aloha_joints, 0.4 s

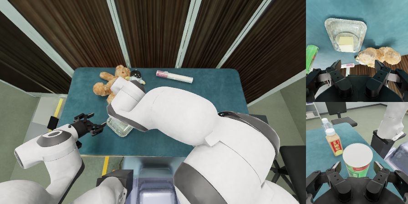R joints 27 28 13 -107 -22 82 123, 376 -46 166, -37 -71 -60, -88 47 -1, 81. L joints 32 -26 -12 -170 -86 140 -99, 371 310 190, 59 -38 -71, 55 84 0, 85. Camera 198 3 858, 38 1 -92, 0 -100 -1
[0.566, -0.454, -0.217, -2.970, -1.501, 2.449, -1.725, 1.00, 0.480, 0.481, 0.228, -1.866, -0.384, 1.438, 2.143, 0.95]

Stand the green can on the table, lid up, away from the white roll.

[0.566, -0.454, -0.217, -2.970, -1.501, 2.449, -1.725, 0.99, 0.513, 0.525, 0.236, -1.682, -0.371, 1.293, 2.124, 0.95]
